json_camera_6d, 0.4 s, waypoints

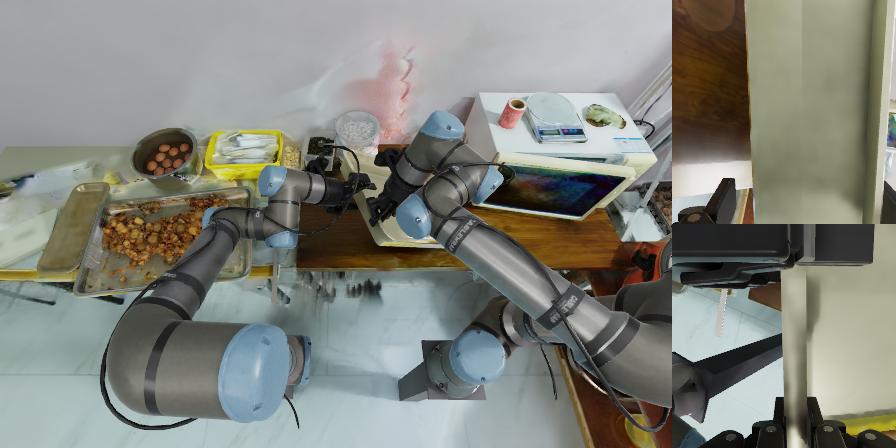R 107 -8 866, -35 60 72, 88 -6 48, 15. L 87 -77 948, 78 6 62, 53 -59 -61, 88. Camera 1046, -1 -52 -85
{"right": {"position": [0.107, -0.008, 0.866], "rotation": [-0.331, -0.800, 0.500, 0.876, -0.063, 0.479], "gripper": 0.015}, "left": {"position": [0.087, -0.077, 0.948], "rotation": [-0.332, -0.804, 0.494, 0.526, -0.592, -0.610], "gripper": 0.088}}

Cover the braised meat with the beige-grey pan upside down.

{"right": {"position": [0.107, -0.008, 0.866], "rotation": [-0.331, -0.800, 0.500, 0.876, -0.062, 0.479], "gripper": 0.000}, "left": {"position": [0.087, -0.077, 0.948], "rotation": [-0.333, -0.804, 0.493, 0.531, -0.591, -0.607], "gripper": 0.044}}
